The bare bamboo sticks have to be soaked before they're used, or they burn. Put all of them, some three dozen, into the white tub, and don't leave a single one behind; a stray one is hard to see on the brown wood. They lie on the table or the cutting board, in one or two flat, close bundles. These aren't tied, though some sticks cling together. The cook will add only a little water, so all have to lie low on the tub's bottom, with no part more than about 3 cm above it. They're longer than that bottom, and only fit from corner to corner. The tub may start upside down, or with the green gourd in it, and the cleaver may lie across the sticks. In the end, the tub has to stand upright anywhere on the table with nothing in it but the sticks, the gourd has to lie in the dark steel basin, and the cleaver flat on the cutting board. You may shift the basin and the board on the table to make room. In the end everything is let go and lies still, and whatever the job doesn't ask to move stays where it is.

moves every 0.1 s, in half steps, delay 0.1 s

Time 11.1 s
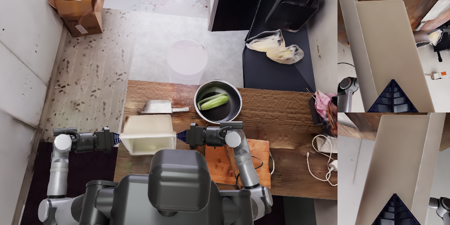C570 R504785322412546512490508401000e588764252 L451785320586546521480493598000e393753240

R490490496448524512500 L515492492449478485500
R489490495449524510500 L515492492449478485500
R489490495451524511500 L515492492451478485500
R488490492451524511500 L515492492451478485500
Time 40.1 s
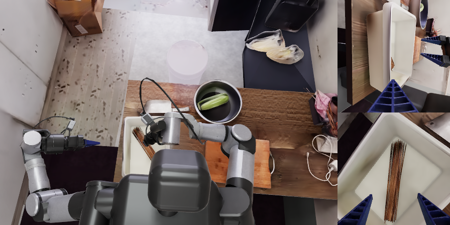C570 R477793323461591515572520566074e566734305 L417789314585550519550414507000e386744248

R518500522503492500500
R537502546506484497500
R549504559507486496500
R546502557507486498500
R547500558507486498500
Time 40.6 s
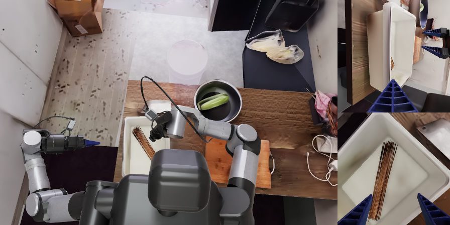C570 R484794331461591514564516575074e570732305 L417789314585550519550414507000e386744248

R546502557508486497500
R543506557508486497500
R544506558506486497500
R546506559506486497500
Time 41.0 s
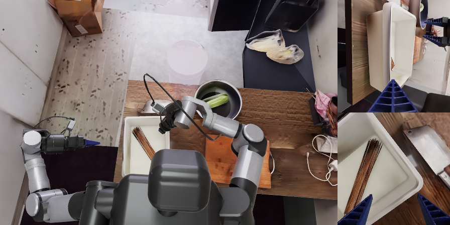C570 R493796342461591514554510584074e575729304 L417789314585550519550414507000e386744248

R543510560507488498500
R541514558508488500500
R538512553507488498500
R526508533503494500500
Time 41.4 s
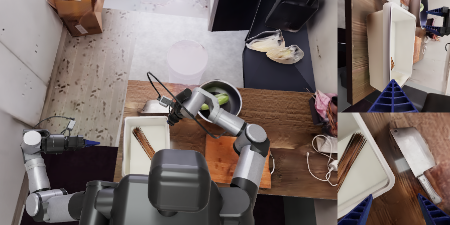C570 R503799355462591514543504590074e576729304 L417789314585550519550414507000e386744248

R518506528503496500506e497510497
R516508529503494500506
R516512524501496501500
R513508521501496501500
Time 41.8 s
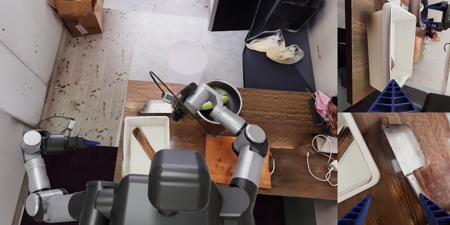C570 R507801360461591515539502592079e575729304 L417789314585550519550414507000e386744248

R509506517
R506504514501498501500
R505500513
R505500513503498500500
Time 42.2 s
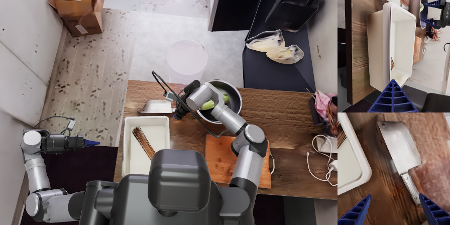C570 R509803363461591514537501593079e575730304 L417789314585550519550414507000e386744248

R505500513
R505502513501496501500
R503500508
R499496504
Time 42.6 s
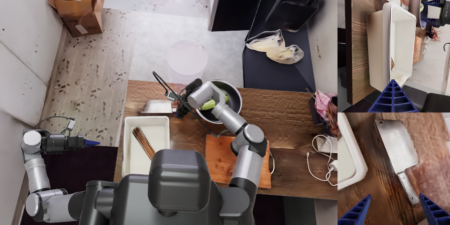C570 R511804364461591514534500594079e574730304 L417789314585550519550414507000e386744248

R497496503
R497496503
R497496503
R496496502
hold
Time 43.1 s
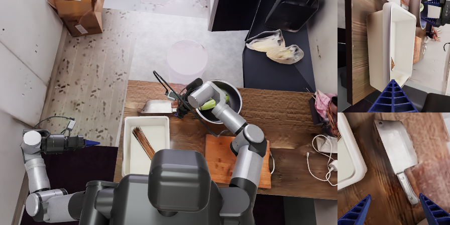C570 R511803365460591514535500594079e574730304 L417789314585550519550414507000e386744248

hold
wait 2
R490528505503500506500
R482556508505500510500
R487566502502502507500
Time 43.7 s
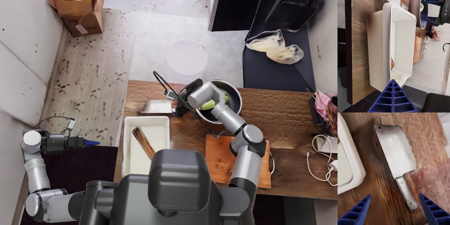C570 R508806366457589516534499594079e573732304 L417789314585550519550414507000e386744248

R489566503502502507500
R489572503502500510500
R492566500500500508500
R497562500
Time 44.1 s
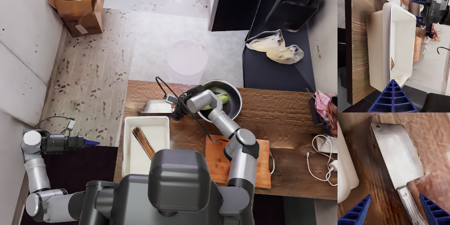C570 R505820367451585518534499594079e569739301 L417789314585550519550414507000e386744248

R500560500
R504548496
R506532497
R503526500
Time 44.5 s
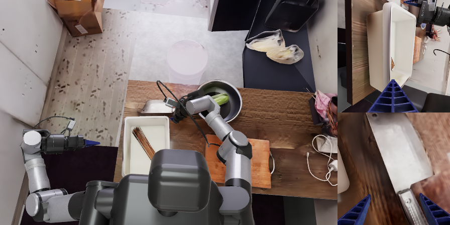C570 R504830367450585518534500594079e563743300 L417789314585550519550414507000e386744248

R504518490500498500490
R504506481500492500490
R504504479500488500484
R504504476499490499488
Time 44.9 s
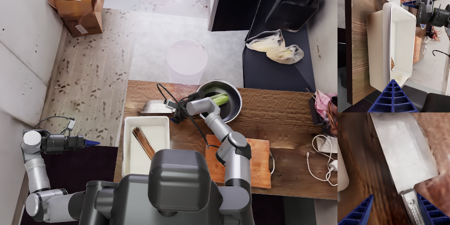C570 R504832366449584517531499595068e563744299 L417789314585550519550414507000e386744248

R504506476499492499483
R506506479499490499488
R507506481499492499494
R505506483499494499489
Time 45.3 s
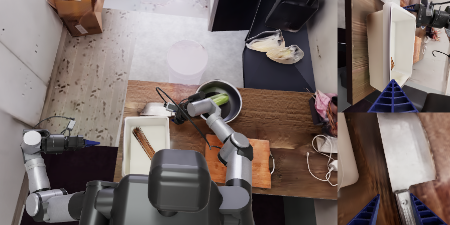C570 R504831362448584514525499597050e565744299 L417789314585550519550414507000e386744248

R504506481499492499489
R505506480499492499494
R505506486
R504506490
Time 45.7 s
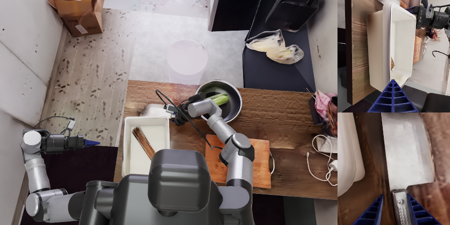C570 R504831360447584512520499598040e566745298 L417789314585550519550414507000e386744248

R504508493
R504508493
R504506493
R504506493
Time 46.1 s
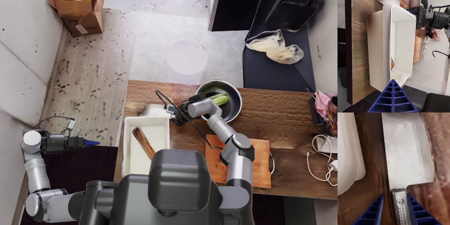C570 R504832360447584511520499598039e567745298 L417789314585550519550414507000e386744248

R504506496
R503504497
hold
hold
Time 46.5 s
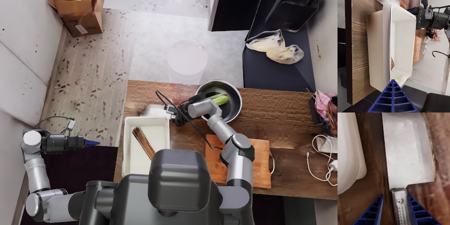C570 R504832359448585511520500598039e566745298 L417789314585550519550414507000e386744248

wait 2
R503502500500496494500
R503502500500492492500
R499500504500490492492
R497498506500490492492
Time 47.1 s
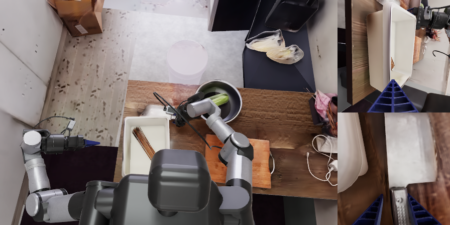C570 R505833359451587508516500599038e565744299 L417789314585550519550414507000e386744248

R499498504498494496463
R499496504499500499467
R499496504500502500475
R497496503501500501475
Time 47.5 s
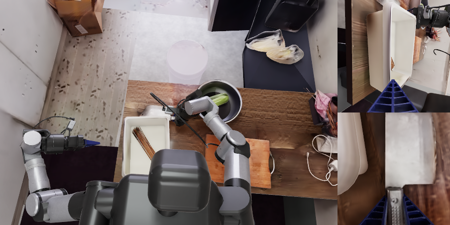C570 R505833359454588506513500599025e562743300 L417789314585550519550414507000e386744248

R497496503501500501475
R499480504
R499464504
R500444511503502500490
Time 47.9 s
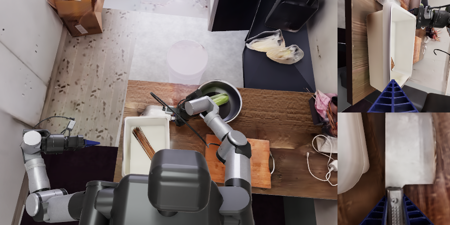C570 R506831359454588506514501599025e563742300 L417789314585550519550414507000e386744248

R502428518503506500490
R509418522504508501490
R516414524503508503490
R508444518
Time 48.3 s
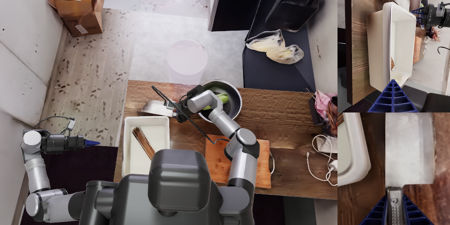C570 R510817361455589508520501598025e571737302 L417789314585550519550414507000e386744248

R495476511
R492494500
R493494502
R494494503
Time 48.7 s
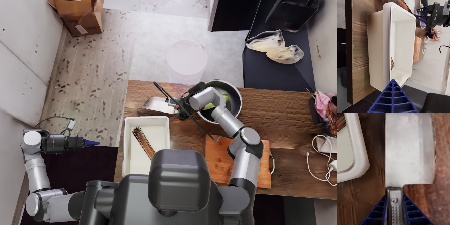C570 R510814362455589509520500598025e573735302 L417789314585550519550414507000e386744248

R494494503
R494494503
R496494504
R497496503
hold
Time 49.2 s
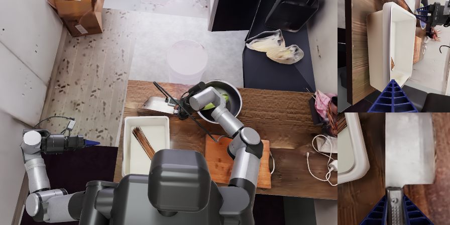C570 R509814362454588509520500598025e573735302 L417789314585550519550414507000e386744248

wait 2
R524468492500504500490
R548438484500510500490
R562446478501512499490
R553466467500510500490
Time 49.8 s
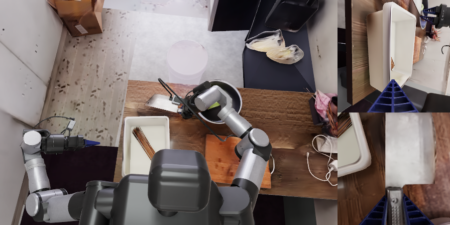C570 R517804360455588513527499596025e583732299 L417789314585550519550414507000e386744248

R551476463500508500490
R555486462500510500490
R555496456500512500490
R558502453499512499490
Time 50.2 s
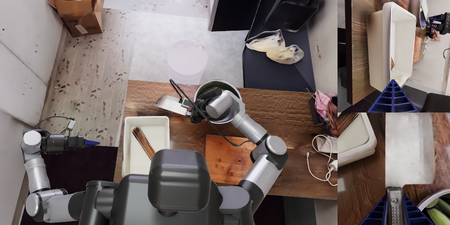C570 R526801354455588516533500594025e595729293 L417789314585550519550414507000e386744248

R539502468499506499490
R537502469500506500490
R548500460500510500490
R562504454499512499490
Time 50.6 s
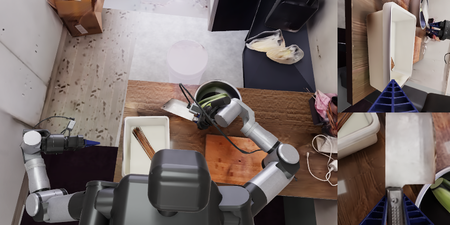C570 R537800345457588519541500591025e605727283 L417789314585550519550414507000e386744248

R537502469500508500490e530498457
R539502468500508500490e528496455
R550502459500510500490
R562506451499512499490
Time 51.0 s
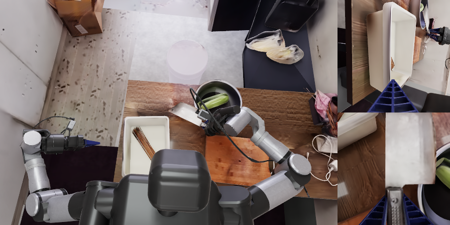C570 R545800339458588522546500589025e611725275 L417789314585550519550414507000e386744248

R537504466499508499490
R537504466499508499490
R547504459500510500490
R561512447499514499490
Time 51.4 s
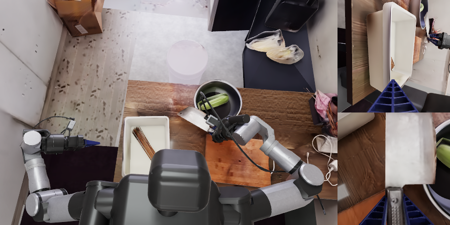C570 R556801330460588525553500585025e618718264 L417789314585550519550414507000e386744248

R536508462500508500490
R534510461499506499490
R541512453500510500490
R553518443497510497490
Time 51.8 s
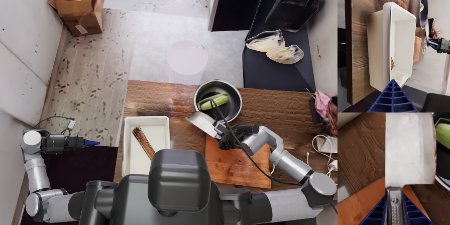C570 R563802323461588528558499581025e621710256 L417789314585550519550414507000e386744248

R536514459499506499490
R533514459499506499490
R539518449499508499490
R548526438497510497490
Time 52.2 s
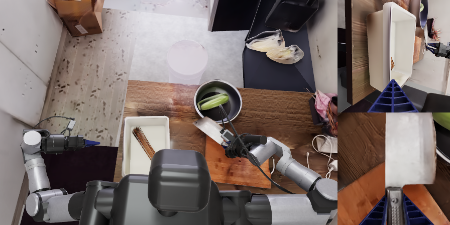C570 R571804315463588531563499578025e622701250 L417789314585550519550414507000e386744248

R531520452497506500490
R531520452497506500490
R539524446499508499490
R546530431496508499490
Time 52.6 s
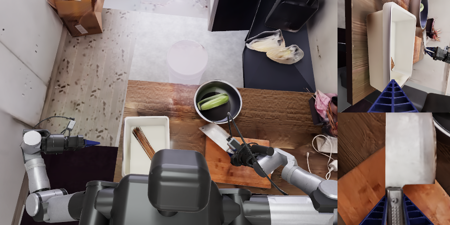C570 R578808306465587533567499574025e621693248 L417789314585550519550414507000e386744248

R530520451496506499490
R534524455496508499490
R537528449500510500490
R545534438497510497490
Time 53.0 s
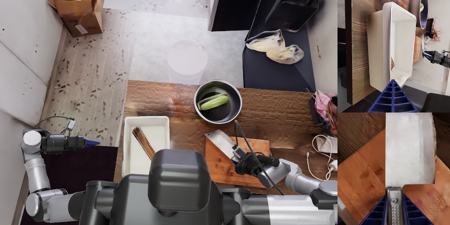C570 R584812297466587535571500571025e621689247 L417789314585550519550414507000e386744248

R531524452497506497490
R519530474
R511536486
R507536487
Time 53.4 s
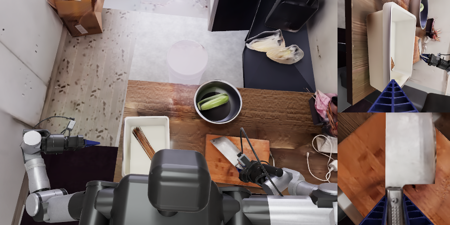C570 R589819290467588535573500568025e621692245 L417789314585550519550414507000e386744248

R507528490
R507522490
R507518493
R505512494
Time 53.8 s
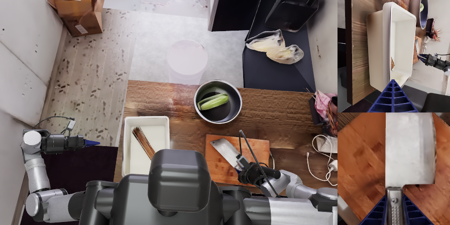C570 R589823289468588535573500568025e622697242 L417789314585550519550414507000e386744248

R504512493
R504514493
R504516493
R504516493
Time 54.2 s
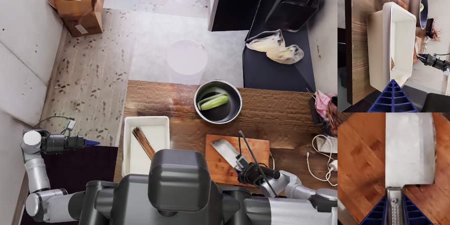C570 R590825289468588535573499568025e623700242 L417789314585550519550414507000e386744248

R504512493
R504508493
R503504494
R501502493
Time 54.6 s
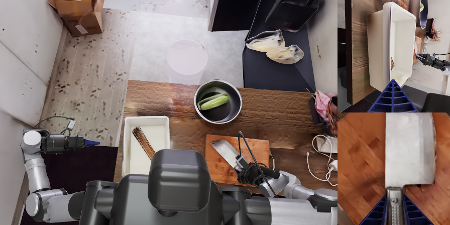C570 R590827289468588535573499568025e623701242 L417789314585550519550414507000e386744248

R503504491
R501502493
R501502496
hold
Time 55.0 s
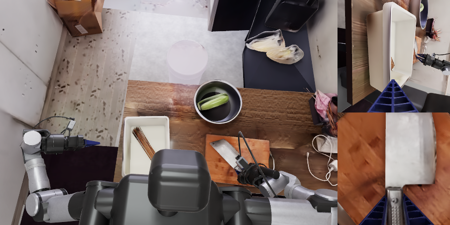C570 R590827289468588535573500568025e623702242 L417789314585550519550414507000e386744248

hold
hold
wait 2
R500500500500500500526
R500500500500500500526
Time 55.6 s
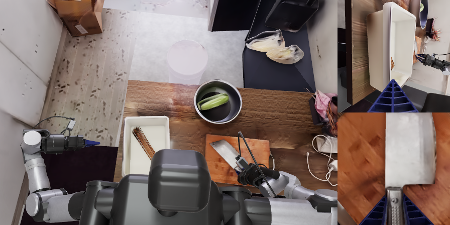C570 R590827288468588535573500568027e623702241 L417789314585550519550414507000e386744248

R500500500500500500520
hold
hold
hold
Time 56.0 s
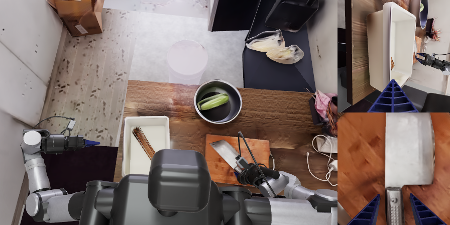C570 R590827289468588535573499568049e622700242 L417789314585550519550414507000e386744248

hold
R503464497
R504428496
R500406500491500492528
R493400502484500485528
R490394507487498482540
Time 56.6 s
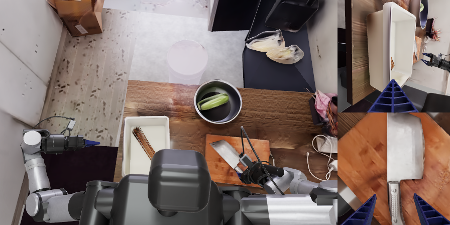C570 R591812288471591530574501567068e618683248 L417789314585550519550414507000e386744248

R490396505485498483528
R492442503491498492515
R491490497
R497502494
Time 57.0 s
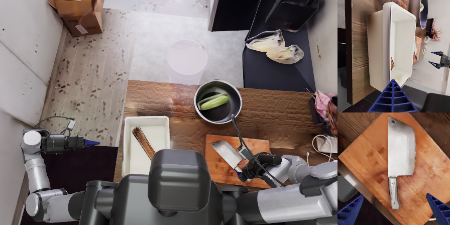C570 R590796290479595523573499568102e607663257 L417789314585550519550414507000e386744248

Re495496509
Re493496510
hold
hold
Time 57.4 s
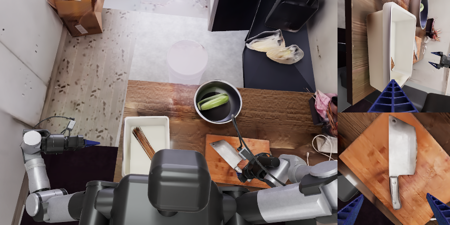C570 R590796289479595523573499568102e607663258 L417789314585550519550414507000e386744248

hold
hold
hold
hold
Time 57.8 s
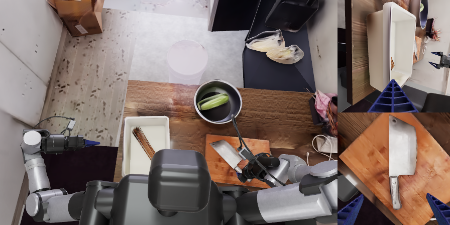C570 R590796289479595523573499568102e607663258 L417789314585550519550414507000e386744248

hold
hold
L500500500500500500540
L500500500500500500540
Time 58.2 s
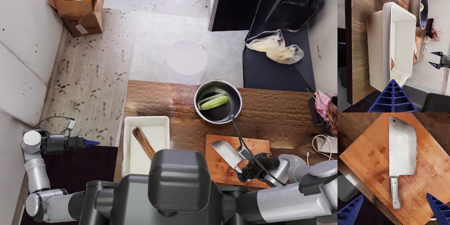C570 R590796289479595523573499568102e607663258 L417789314585550519550414507006e386744248

L500500500500500500540
L500500500500500500540
L500500500500500500540
L500500500500500500540
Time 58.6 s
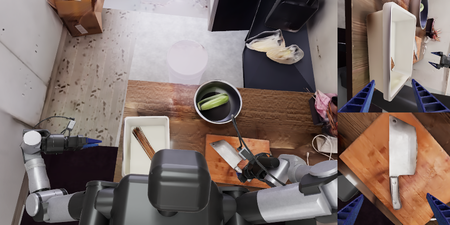C570 R590796289479595523573499568102e607663258 L417789314585550519550414507069e386744248

L500500500500500500525
L500500500500500500510
hold
hold
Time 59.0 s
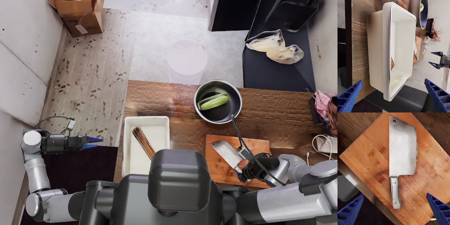C570 R590796289479595523573499568102e607663258 L417789314585550519550414507102e386744248

hold
hold
hold
hold
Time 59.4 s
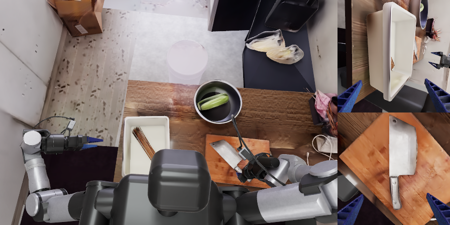C570 R590796289479595523573499568102e607663258 L417789314585550519550414507102e386744248

hold
hold
hold
hold
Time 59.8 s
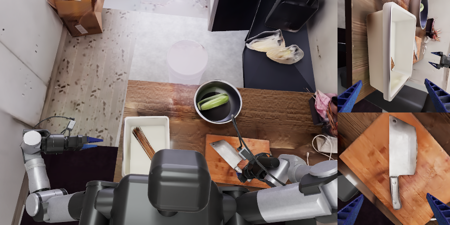C570 R590796289479595523573499568102e607663258 L417789314585550519550414507102e386744248

hold
hold
hold
hold
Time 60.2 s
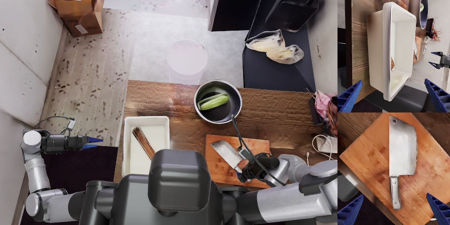C570 R590796289479595523573499568102e607663258 L417789314585550519550414507102e386744248

done
